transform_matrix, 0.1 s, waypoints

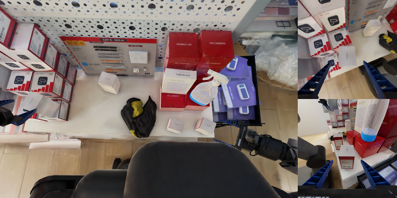R 217 -308 90, 35 86 -37, 93 -38 0, 91. L 267 517 252, 54 -19 -82, -33 -94 0, 100. Camera 145 21 838, 28 1 -96, 4 -100 0
right matrix: 0.139 0.927 0.349 0.217 0.345 -0.376 0.860 -0.308 0.928 0.001 -0.372 0.090; gripper: 0.091
left matrix: 0.770 -0.333 0.545 0.267 -0.270 -0.943 -0.194 0.517 0.578 0.002 -0.816 0.252; gripper: 0.100

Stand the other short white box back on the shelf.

right matrix: 0.137 0.928 0.346 0.217 0.348 -0.372 0.861 -0.308 0.928 0.002 -0.373 0.091; gripper: 0.092
left matrix: 0.771 -0.332 0.543 0.268 -0.270 -0.943 -0.193 0.517 0.577 0.002 -0.817 0.248; gripper: 0.101
